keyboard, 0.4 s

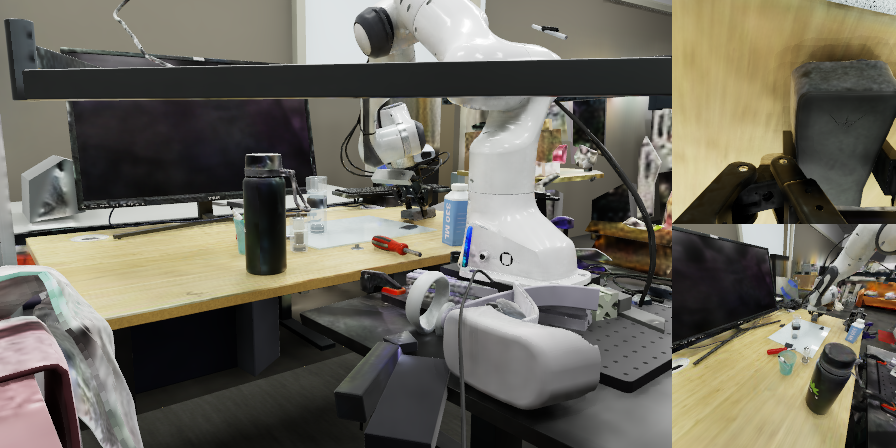R 249 262 1639, 26 93 26, -73 1 68, 48. Camera 286, 0 18 98, 100 0 0

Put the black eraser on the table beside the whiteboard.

> d1 w1 x40
